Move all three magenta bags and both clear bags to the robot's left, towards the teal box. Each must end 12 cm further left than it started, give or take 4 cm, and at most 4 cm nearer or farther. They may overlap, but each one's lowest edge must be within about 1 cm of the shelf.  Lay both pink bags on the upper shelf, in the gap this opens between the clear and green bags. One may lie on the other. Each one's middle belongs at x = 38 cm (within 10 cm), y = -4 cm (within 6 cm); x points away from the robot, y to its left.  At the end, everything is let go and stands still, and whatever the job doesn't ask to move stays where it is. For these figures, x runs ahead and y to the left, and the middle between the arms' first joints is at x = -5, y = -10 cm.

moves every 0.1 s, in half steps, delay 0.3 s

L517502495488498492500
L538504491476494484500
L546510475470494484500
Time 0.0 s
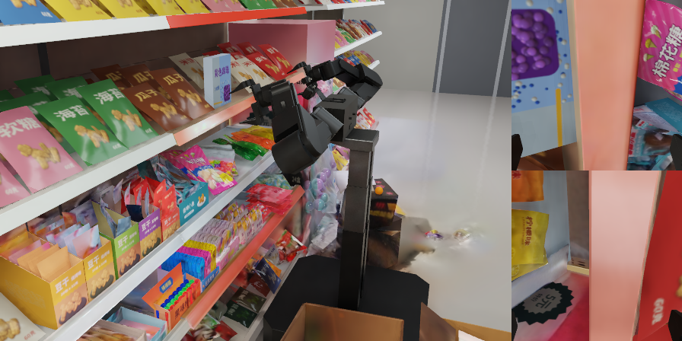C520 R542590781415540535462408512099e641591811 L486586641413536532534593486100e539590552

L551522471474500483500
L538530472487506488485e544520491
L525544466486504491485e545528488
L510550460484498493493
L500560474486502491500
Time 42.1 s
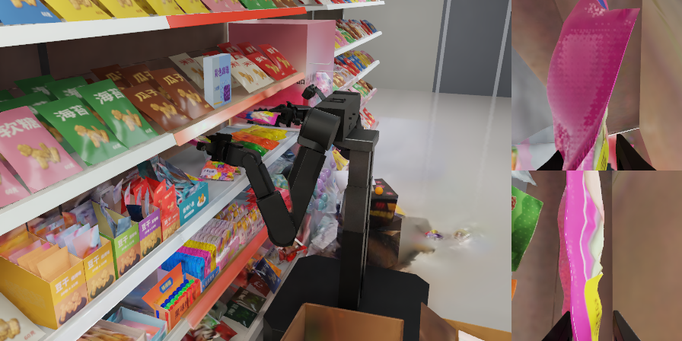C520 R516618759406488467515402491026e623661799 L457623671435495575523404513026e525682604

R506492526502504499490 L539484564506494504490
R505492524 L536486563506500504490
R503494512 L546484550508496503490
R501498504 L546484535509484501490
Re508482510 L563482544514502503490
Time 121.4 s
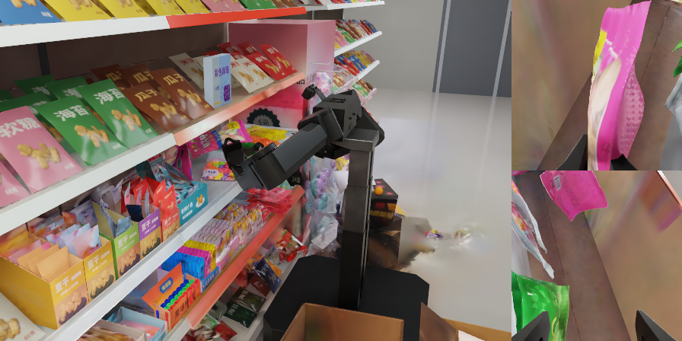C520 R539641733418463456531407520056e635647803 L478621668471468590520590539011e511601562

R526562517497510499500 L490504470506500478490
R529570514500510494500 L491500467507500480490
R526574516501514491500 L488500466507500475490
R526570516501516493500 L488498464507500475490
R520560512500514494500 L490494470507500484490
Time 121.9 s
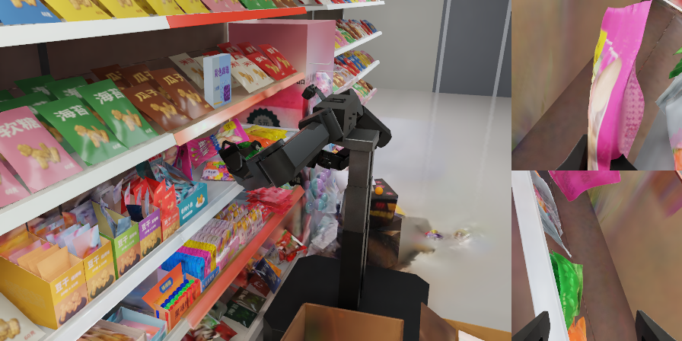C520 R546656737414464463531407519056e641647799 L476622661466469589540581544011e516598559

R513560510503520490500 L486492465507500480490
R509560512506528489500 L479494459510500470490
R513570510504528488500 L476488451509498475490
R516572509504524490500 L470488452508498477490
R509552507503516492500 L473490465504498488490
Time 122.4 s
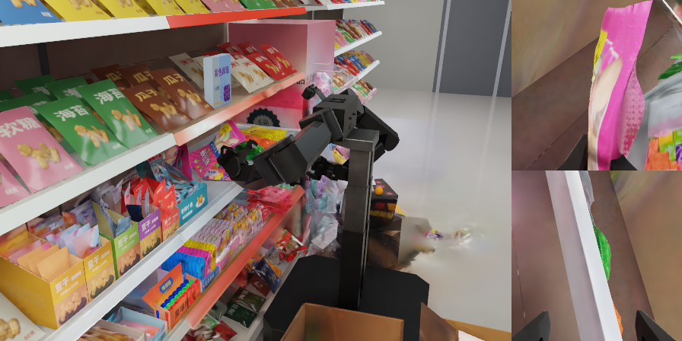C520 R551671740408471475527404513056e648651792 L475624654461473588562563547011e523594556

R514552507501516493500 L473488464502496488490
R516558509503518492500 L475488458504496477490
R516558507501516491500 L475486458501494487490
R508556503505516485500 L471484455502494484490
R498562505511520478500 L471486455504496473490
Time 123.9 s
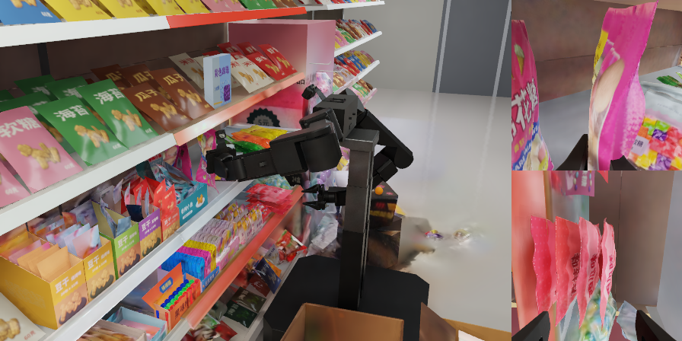C520 R554712746403512522488401502056e658664764 L464621629449498586586494550011e544584552

R472492511e483514507 L480506465501492497490
R474488510500504504500e484512509 L480506467500492496490
R473490507 L481506469500494496490
R477492507499502503500 L484506472500494496490
R481492506 L483508474500494496490
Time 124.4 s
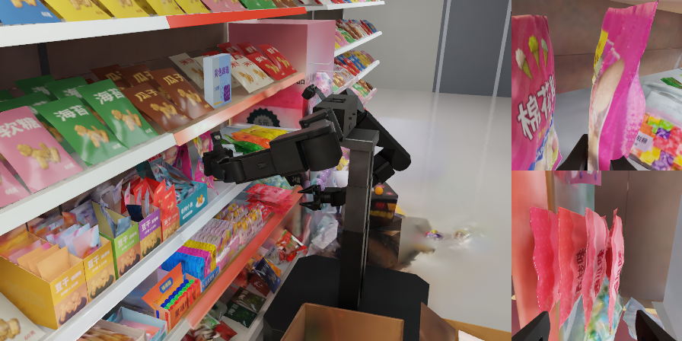C520 R551714749405515526485401503056e656666764 L461621624448498585585489552011e544584552

R484488502 L487506479
R484488502 L489504483
R485488500 L490504487
R485488500 L490504487
R489490500 L490504487
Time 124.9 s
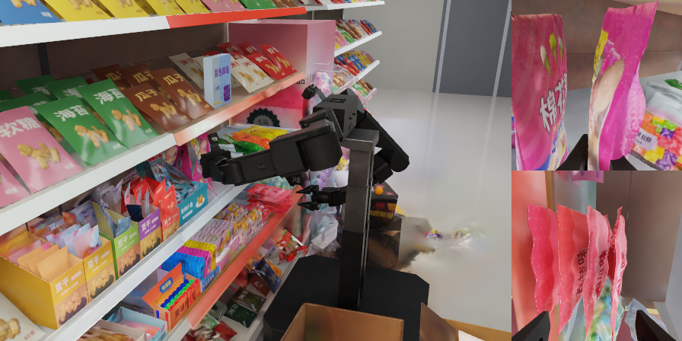C520 R549715750405516527484401503056e654667764 L460621622447499585584487552011e544583552

R495492498 L490504487
R497496499 L494502490
L495502493
L497502497
hold
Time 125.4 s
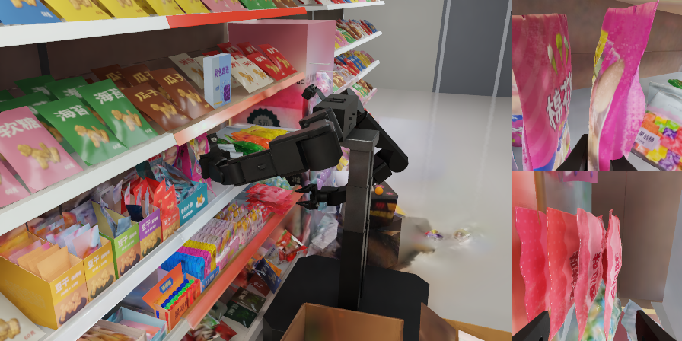C520 R548713750405514527486401503056e653668765 L459621621446499584584486553011e544583552

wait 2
L499500496
L494502491501500497490
L491504488503502497490
L488504487503502497490
L491504493
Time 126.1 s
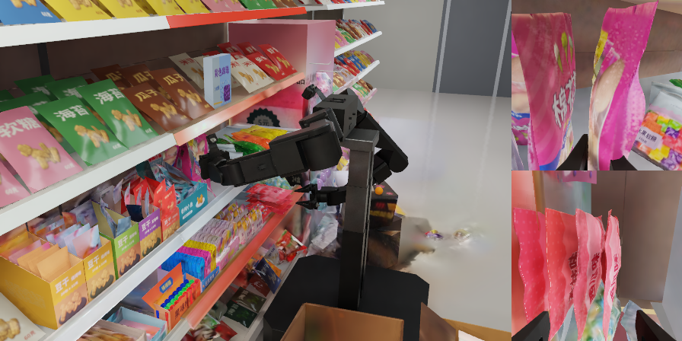C520 R547713750405514527486401503056e653668765 L459621620446499584583486554011e544583552

L491504493503500497490
L491504493
L491504495501502497490
L491504495503502497490
L491504493
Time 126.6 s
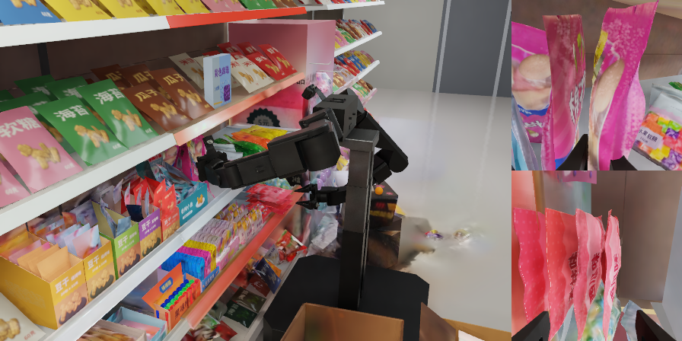C520 R547713750405514527486401503056e653668765 L457621616446498584583483553011e543584552

L492506497501502497490
L495508498
L497510499
L498512501
L498514501
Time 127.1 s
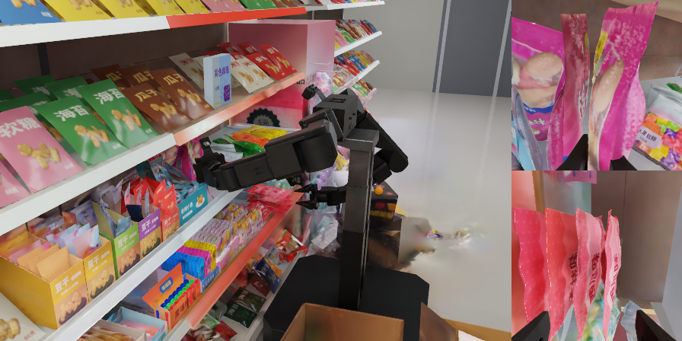C520 R547713750405514527486401503056e653668765 L456622615448498585584480551011e541584553

L499514503
L500500500500500500490
hold
hold
hold
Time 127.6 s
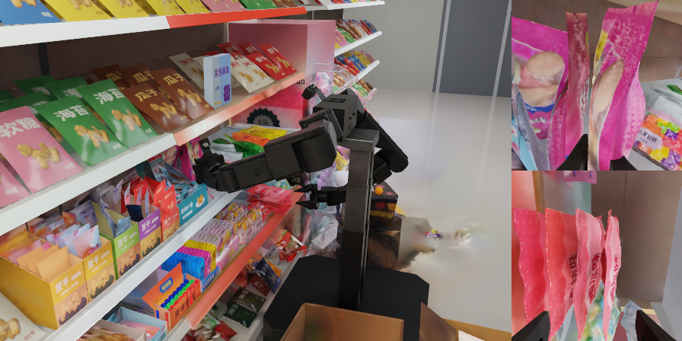C520 R547713750405514527486401503056e653668765 L456622615448497585584479551011e541585553

L500500500500500500524
L500500500500500500524
L500500500500500500518
hold
hold
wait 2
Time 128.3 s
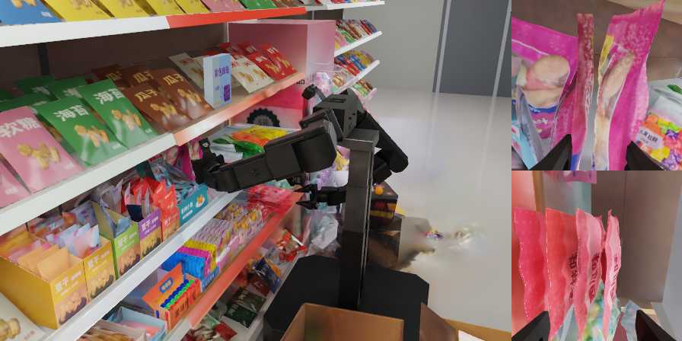C520 R547713750405514527486401503056e653668765 L456622615447497585584479551033e541585553

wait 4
L506502493
L511502485
L520502468
L523502450
L528502435
L534502435
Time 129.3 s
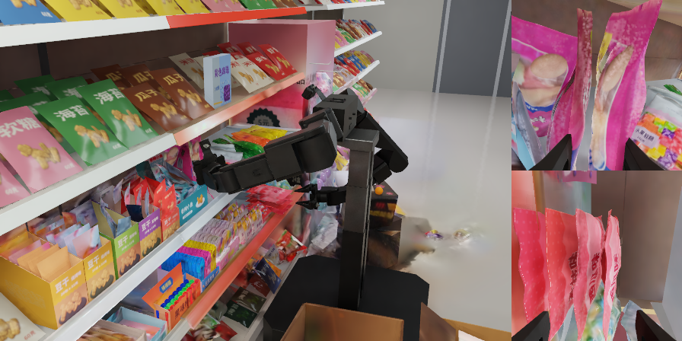C520 R547713750405514527486401503056e653668765 L457623614449496586584478549033e541584553

L546498469491496506500
L554494506484496509500
L564486537488504507500
L564488558491508506500
L558488565490506508500
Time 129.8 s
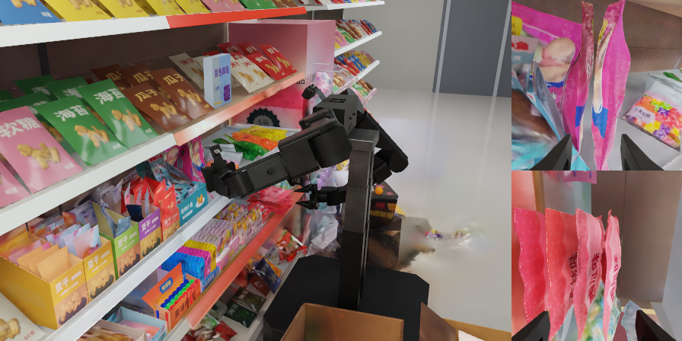C520 R547713750405514527486401503056e653668765 L466624603446500584583483553033e550581552

L564488574490510506500
L549486558493508505500
L540490562492508507540
L536494569488506509540
L544490584489510511540
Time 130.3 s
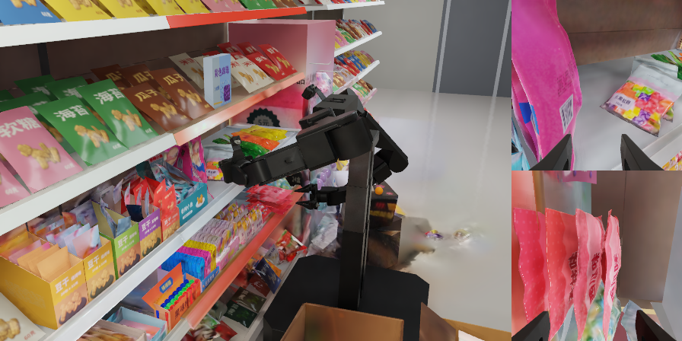C520 R547713750405514527486401503056e653668765 L479624613447507585584491553033e562576553

L535486559495510509533
L528488560495510509521
L522494566489508511509
L533492584491516510500
L528494592489518511500
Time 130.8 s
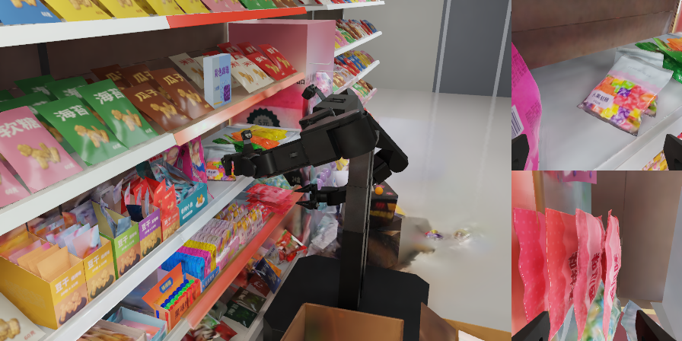C520 R547713750405514527486401503056e653668765 L485625626449513585586500552094e564576553

L519498591487516512500
L521496591489518511500
L520498589490518508500
L515500587492516507500
L514504589495518509500
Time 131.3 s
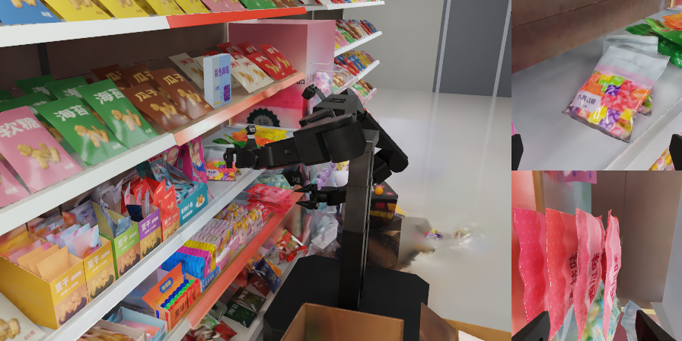C520 R547713750405514527486401503056e653668765 L487628642452522585588513546099e556579553

L516498561498514505500
L513496559495514504500
L504500563490510508500
L509500587493516509500
L512500590492516507500
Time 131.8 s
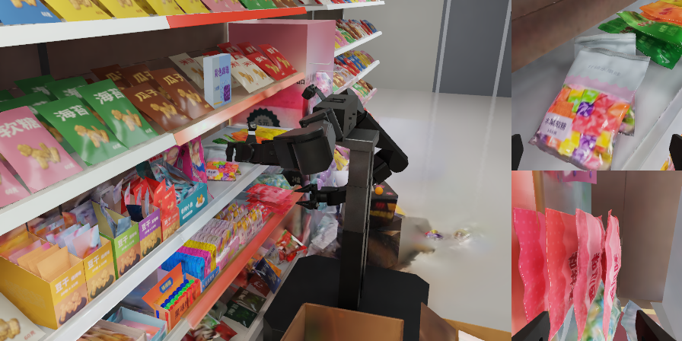C520 R547713750405514527486401503056e653668765 L488631658459528587591520537099e537587553

L506498584493516509500
L504496580495516509500
L495502573495512509500
L489502569496510510500
L484506562496508506500
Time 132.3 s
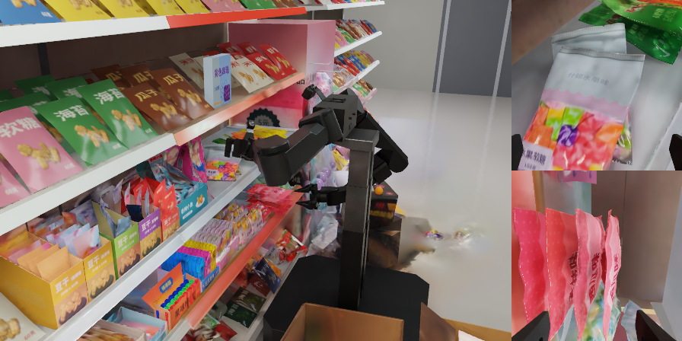C520 R547713750405514527486401503056e653668765 L487636675464538586593527527099e515598560

L486502540500504504500
L481502529500502504500
L485508527497502503500
L484506530
L490504528499504503500
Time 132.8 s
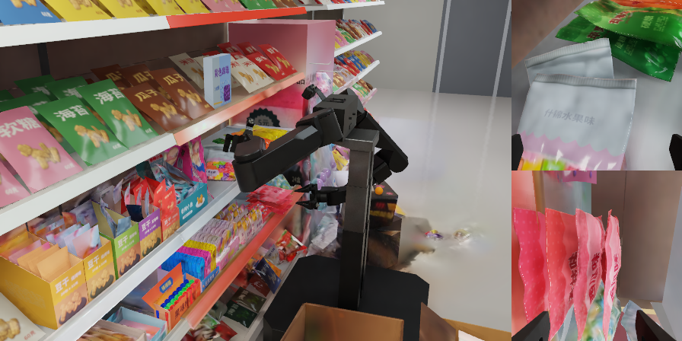C520 R547713750405514527486401503056e653668765 L486637689469540586593532519099e498606572

L488504520
L487502516
L493504516499502503500
L491504516
L490502517
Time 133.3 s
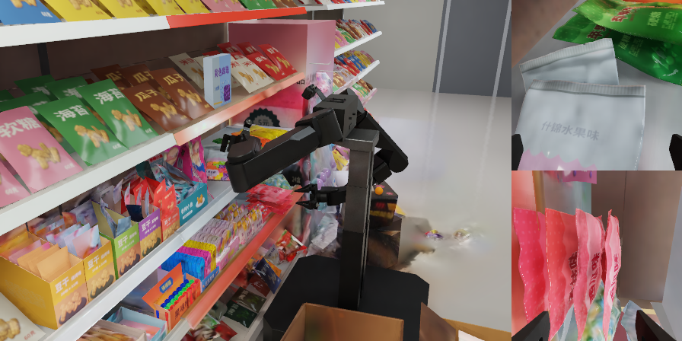C520 R547713750405514527486401503056e653668765 L483640694470541586593533517099e493609577

L493500514
L494498507
L495498504
L495496504
L497498503
